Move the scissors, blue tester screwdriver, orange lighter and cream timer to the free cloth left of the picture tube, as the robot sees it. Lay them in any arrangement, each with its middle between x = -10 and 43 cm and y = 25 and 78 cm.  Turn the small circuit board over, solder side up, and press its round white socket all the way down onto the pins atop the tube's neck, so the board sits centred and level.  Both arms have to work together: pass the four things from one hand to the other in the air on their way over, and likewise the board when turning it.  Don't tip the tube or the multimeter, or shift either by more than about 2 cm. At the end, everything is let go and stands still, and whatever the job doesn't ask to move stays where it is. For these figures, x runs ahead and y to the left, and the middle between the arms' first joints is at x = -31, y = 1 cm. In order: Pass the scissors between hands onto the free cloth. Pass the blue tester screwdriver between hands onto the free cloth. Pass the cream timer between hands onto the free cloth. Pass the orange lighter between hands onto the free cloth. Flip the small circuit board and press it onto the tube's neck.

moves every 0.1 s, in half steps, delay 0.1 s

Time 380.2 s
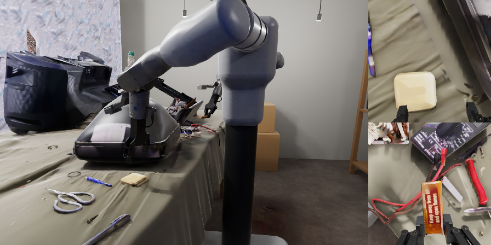C513 R532571614460584464445510583022e620492593 L463570444490596526551482584072e521481375

R469444419469504506490 L527446558535496490500
R467444420469504506490e503486501 L527444558534496491500
R467442420468506504490e502484504 L527444558534496491500
R472446420469504501490 L525442562536498491500
R469444419468504504490 L526442563537498493500
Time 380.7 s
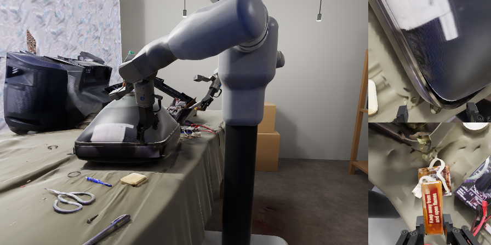C513 R523557593454569444449531580022e621491592 L470556460498583556545451575072e526480372

R467442423466504505490 L526442568536498494500
R468444424464504506490e497500504 L528444571536500494500
R467444427464502506490e495498507 L527442574538502498500
R471446427465500503490 L528440576538502498500
R470444432465500503490 L526442577536502499500
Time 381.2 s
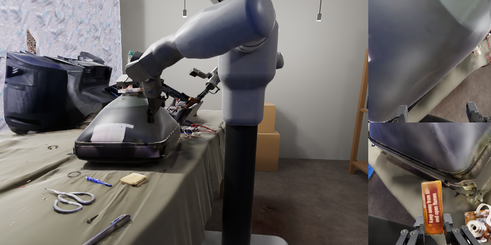C513 R515542574449546427450553568022e620493593 L477540479501560580543428554072e529480372

R468446438465502503490 L524444578535502501500
R467448440463500504490 L525446582533502502500
R469446439463500507490e485510515 L526446584533504502500
R467444440464500506490e484508516 L526446584532506505500
R472448440462498502490 L526448584532504505500
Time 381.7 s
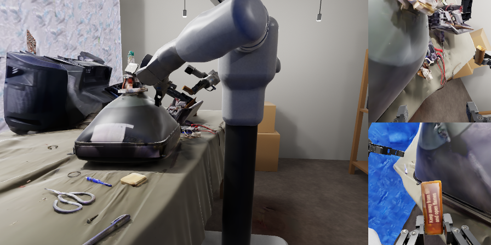C513 R506528560446518418449570549022e617499594 L481525499500533594547417529072e524481374

R470446441462498505490 L527448586532504505500
R470444441463498504490 L527448586532504505500e440512528
R469442439463500504490 L525446587531506506500e433514537
R470442441462500505490 L524446585532506508500
R470442441460500506490 L522446586532504508500
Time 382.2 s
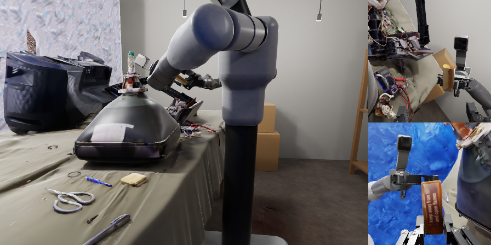C513 R498515545446488417446581523022e612507594 L486510521501504600553415503072e511485380

R468442442463500507490 L521448584532504508500
R483462464478498505490e482528496 L514468551518504504500
R497482486492498502490 L507494517
R501496497
hold
